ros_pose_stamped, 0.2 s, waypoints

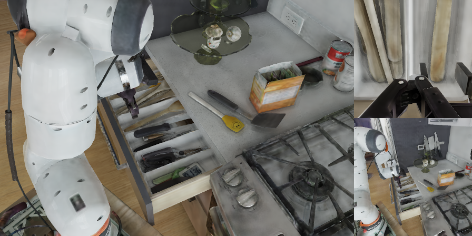R 388 245 -71, 10 -3 -99, -41 -91 -1, 37. Camera -99 -367 762, 51 42 -75, 65 -76 1
pose: {position: {x: 0.3883, y: 0.2454, z: -0.0708}, orientation: {x: 0.977, y: -0.207, z: 0.052, w: 0.005}}
gripper: {position: 0.0373}

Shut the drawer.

pose: {position: {x: 0.3704, y: 0.2532, z: -0.0155}, orientation: {x: 0.977, y: -0.201, z: 0.074, w: 0.016}}
gripper: {position: 0.0000}
